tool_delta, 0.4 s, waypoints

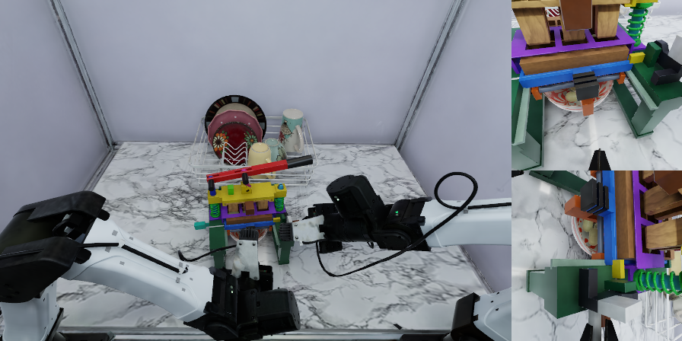R 115 526 417, -57 65 49, -8 -65 76, 8. L 1 555 348, 14 39 91, 99 -5 -13, 0. Camera 652, 1 64 77, 100 -2 0

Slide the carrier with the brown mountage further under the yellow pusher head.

R500499500495499496492 L502506495499503500500
